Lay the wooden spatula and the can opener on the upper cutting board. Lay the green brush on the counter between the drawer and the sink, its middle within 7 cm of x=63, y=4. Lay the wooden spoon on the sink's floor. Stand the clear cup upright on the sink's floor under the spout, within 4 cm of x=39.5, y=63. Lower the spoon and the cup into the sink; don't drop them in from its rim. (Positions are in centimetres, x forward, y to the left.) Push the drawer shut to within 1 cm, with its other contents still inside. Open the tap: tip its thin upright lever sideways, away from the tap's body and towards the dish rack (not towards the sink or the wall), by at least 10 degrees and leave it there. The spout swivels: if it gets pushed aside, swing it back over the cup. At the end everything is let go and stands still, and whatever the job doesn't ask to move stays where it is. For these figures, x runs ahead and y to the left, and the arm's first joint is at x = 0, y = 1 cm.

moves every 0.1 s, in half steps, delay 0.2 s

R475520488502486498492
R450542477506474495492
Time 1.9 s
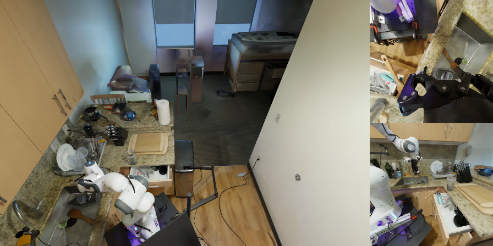C542 R331846413490598485414484452089e432740362

R410576458509452493481
R376600447513436489487
R354620444513426487476
R342632443513424487485
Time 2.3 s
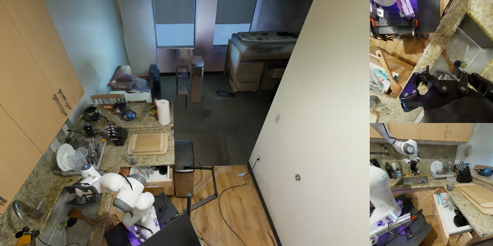C542 R325852409493599488421487440073e427739366

R345648450509432487477
R353658456505440489486
R374674466501456492494
R393686472501472494500
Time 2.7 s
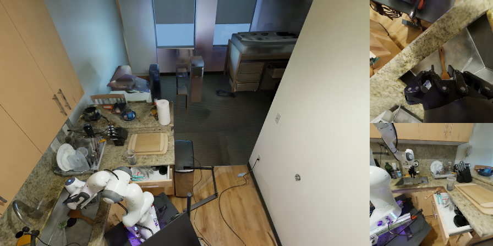C542 R307870399503600496447498415047e404742379

R416678482500486496500
R435668488
R449630497
R458598502
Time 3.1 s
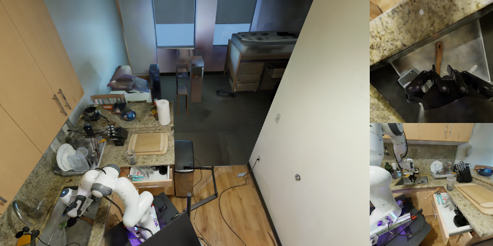C542 R295895394507600497462500407044e381753392

R464554505
R471522509
R477504510
R483496510
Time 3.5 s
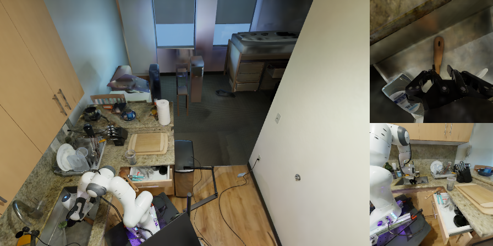C542 R292911392508600496463499407044e370763396

R487496509
R489496509
R491498507
R494500505
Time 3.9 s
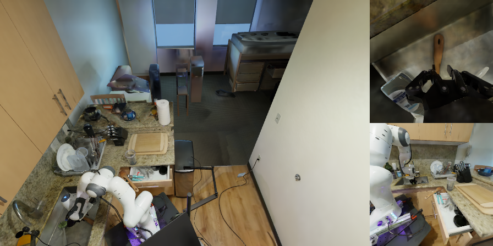C542 R290911393507600497463499407044e369764396

hold
hold
hold
hold
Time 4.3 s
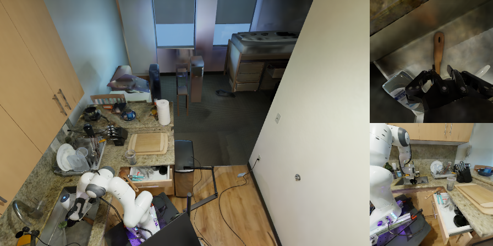C542 R289911394506600498462500407044e369764396

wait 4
R506528499
R510556499
R510578499
R504588498
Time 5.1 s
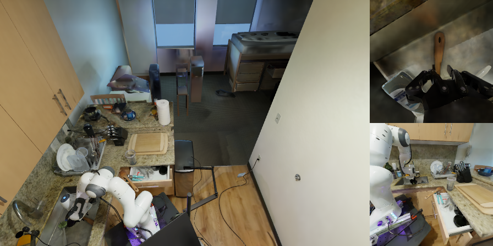C542 R290912394507600498462501407044e368765396

R496574496
R490558497
R488542497
R486534499501502506500
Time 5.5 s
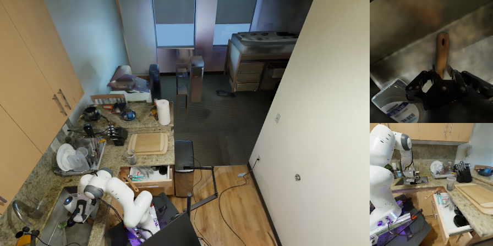C542 R292923394509600498462502407044e364770397

R488522499501502506500
R490514499
R500500500500500500500
hold
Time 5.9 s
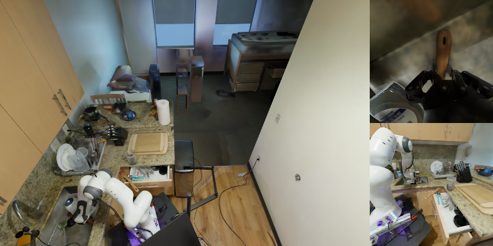C542 R292927394509600498462502407044e362773398

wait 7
R500498500
R500496500
R500496500500500500460
R500496500500500500460
R502496500500500500460
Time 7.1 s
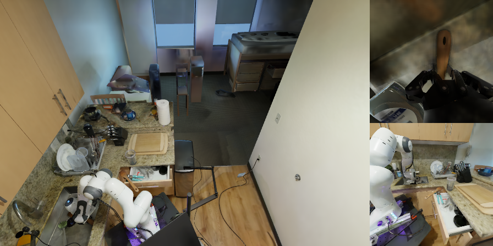C542 R292927394509600498462502407042e362773398

R504498500500500500468
R504498500500500500468
R504498500500500500468
R504498500
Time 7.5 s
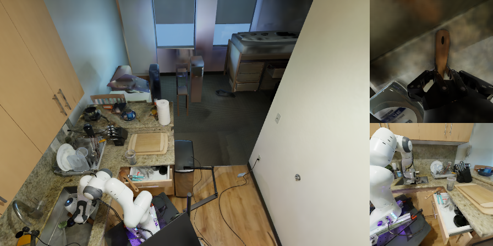C542 R291927394509600498462502407032e362773397

R504498500
R504498500
R504498500
R499486486
R493472471
R493426469
R491380471
R494332478
R500302484
R511288491
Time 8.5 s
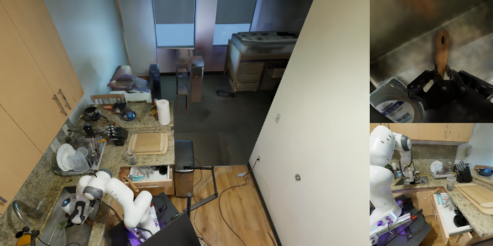C542 R289920390510600498463502407032e364769395

R520288498
R540298518498500500490
R556310535
R582342564496502502490
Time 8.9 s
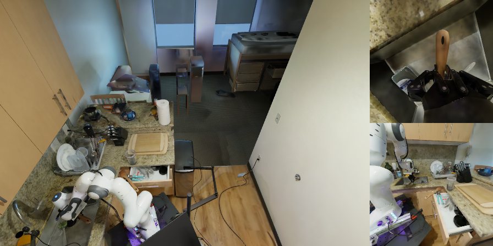C542 R288891389510600499461503408032e378755390

R601368589496504502490
R607402594498504502490
R603424593498504502490
R583446570
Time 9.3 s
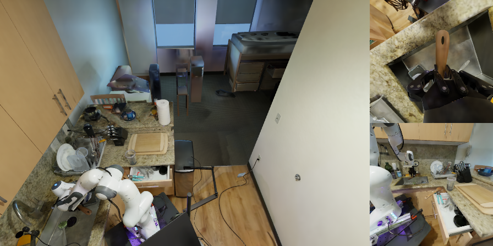C542 R297867399510599498459503409032e394745385

R565460550498502504490
R539474526
R521484510
R510490501
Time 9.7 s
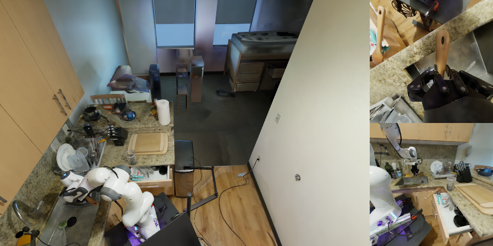C542 R309860411510599498456503410032e405741381

R504492498
R502492498
R500492500
R500494502
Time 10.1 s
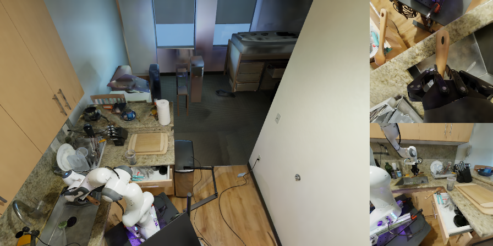C542 R311859411510599498456503410032e407740380

hold
hold
hold
R496502498
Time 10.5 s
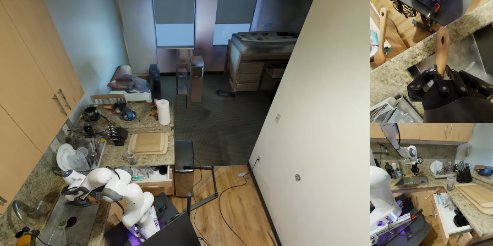C542 R311858411509600497456501410032e408740379

R496502500
R496502500
R496502502
R496502502
R496502502
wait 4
R516494525
R535488551502502498490
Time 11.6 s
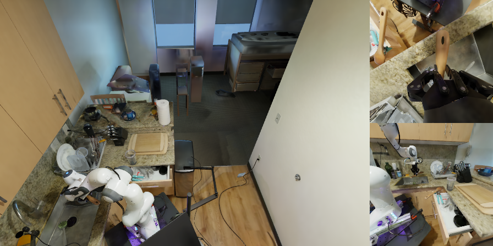C542 R311858411509600497456501410032e408740379

R567474594
R594460626506502497490
R616448646508502497490
R629440651508502495490
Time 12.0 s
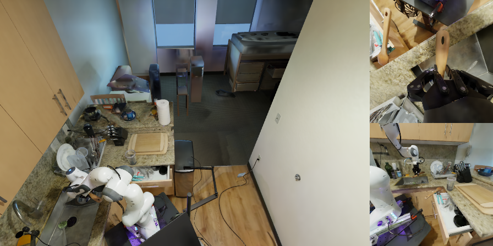C542 R314857419508600497455501411032e409740379

R633440648508500495490
R630440644508500495490
R628444643508500495490
R624448643507500493490
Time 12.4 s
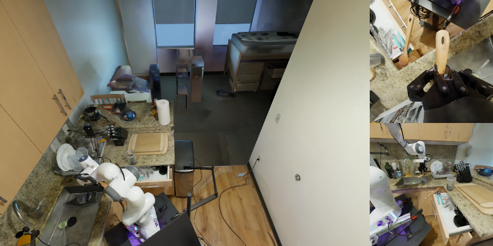C542 R330850443507600500452503412032e416739378

R622452645507500493490
R617452650505500491490
R613456656505500491490
R610460660503500492490
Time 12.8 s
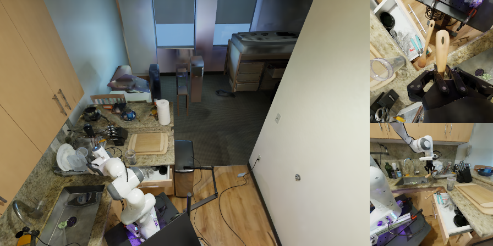C542 R351843468507600504450507413032e420739379

R606472667503500492490
R603480671501500490490
R601488675501500490490
R597494680501500490490
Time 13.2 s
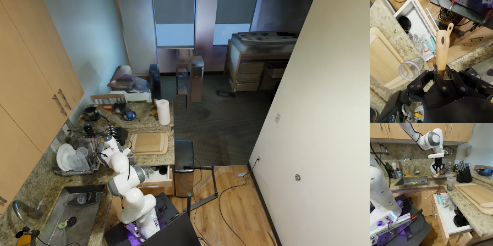C542 R367838490507599508449510415032e420739385

R596502684501500490490
R594506688501500490490
R590512690501500492490
R586516691501500494490
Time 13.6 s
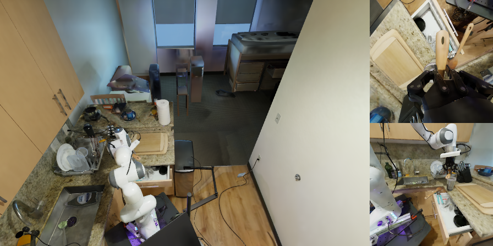C542 R381837511508599509448512416032e416742396

R584526691501500494490
R582532691
R582552687499500494490
R579568681
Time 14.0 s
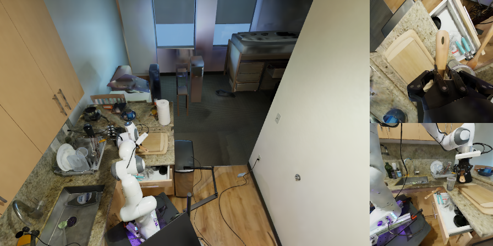C542 R396839536510599512447516417032e413749413

R572598662498500496490
R564622647
R548626620
R534620601
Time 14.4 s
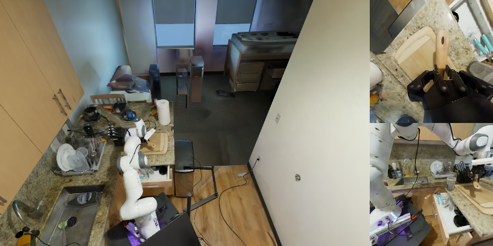C542 R410849559511599513446517418032e412763432

R518596579
R506572562
R497556549
R493548537
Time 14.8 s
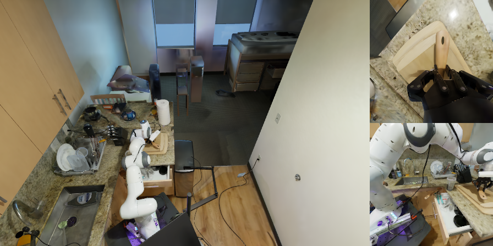C542 R418867570512599511445516418032e414778444

R491548529
R490550521
R490536517
R487522515
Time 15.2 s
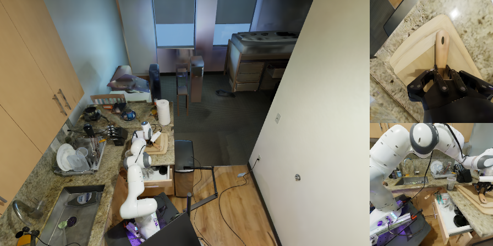C542 R419875573512599511445516418032e414785448

R487508515
R487502515
R489500513
R489504511
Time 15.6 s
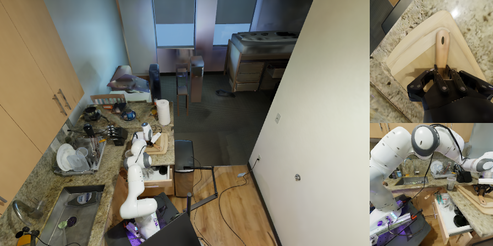C542 R419878574512599511446516418032e414787449

R491504509500498498514
R495504507500498498514
R496502502500498498514
R500500498498500498508
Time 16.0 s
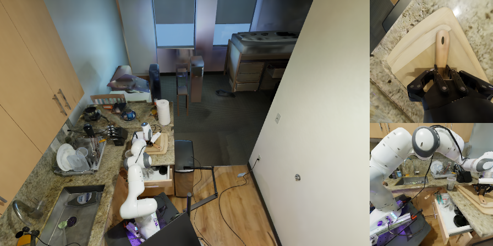C542 R418877575512599513446517417036e414788449

R500498496
R501498494
R502498496
R502500496
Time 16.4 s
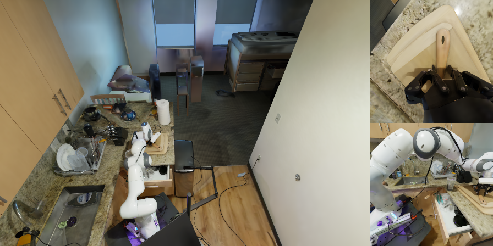C542 R417878576512599512447517417046e414789450

hold
hold
hold
R497468494
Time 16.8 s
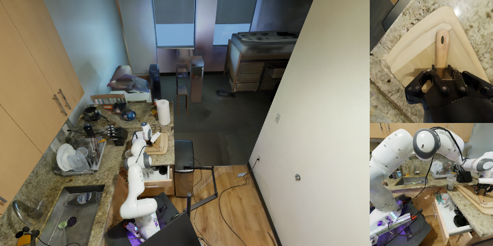C542 R417878576512599512447516417046e414788450

R495436490
R484408453
R472388416498504502500
R465418361496508504500
R462458313494510505500
R463496281494512505500
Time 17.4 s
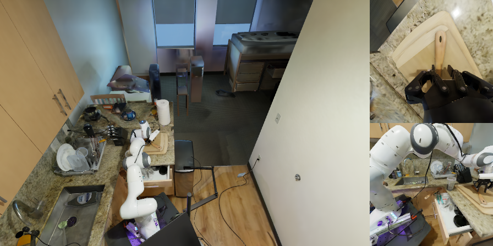C542 R414867574512598513447517417046e413782446

R466522264494512505500
R468540248492512505500
R469548242492512505500
R466542250496512504500
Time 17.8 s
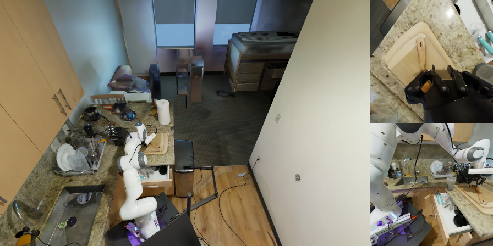C542 R407863553510599510443514419046e411763432

R461530261499512506500
R454522267501512506500
R452520273501512508500
R447520278503512508500
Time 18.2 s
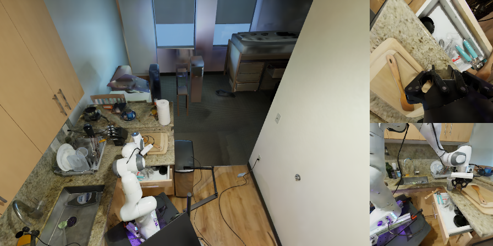C542 R402871522508600504437508422046e412750416

R443522282503512508500
R442524289503512508500
R440526293503512508500
R446522314503512508500
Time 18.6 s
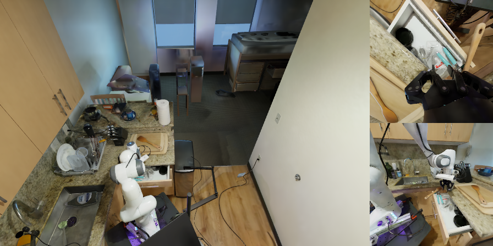C542 R393876495505600500432504426046e416743401

R452518334505510508500
R465512369505510508500
R474508396505508508500
R485502431505506506500
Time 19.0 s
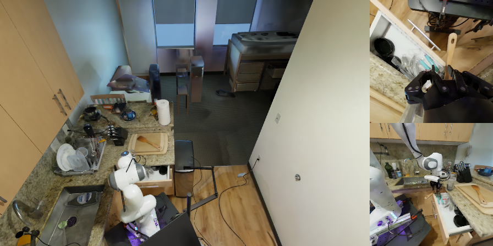C542 R384880471503600498429501430046e419740389

R494498454507504505500
R497496470506504503500
R498496476506504503500
R498496478504502504500
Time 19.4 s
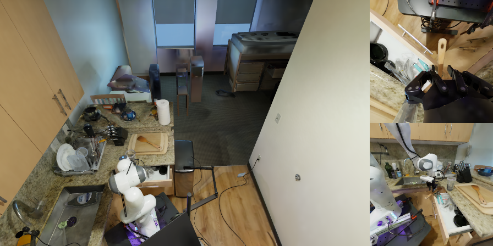C542 R382881463502600498428500431046e421739385

R498496478504502504500
R500496480
R500496484
R501498490
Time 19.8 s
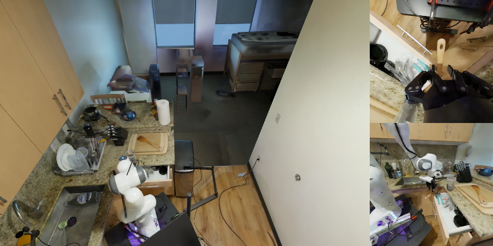C542 R382881462501600499427500432046e421739383

hold
hold
R500502504
R501502506
